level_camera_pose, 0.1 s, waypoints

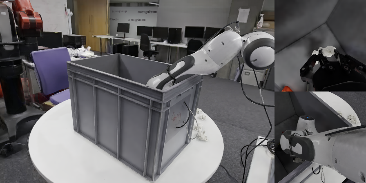R 76 578 767, -17 87 -46, -94 -29 -20, 49. Camera 649, 2 37 93, 100 -5 0
R519645442483587454406471480049

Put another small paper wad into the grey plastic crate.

R517644446481588457406470480011
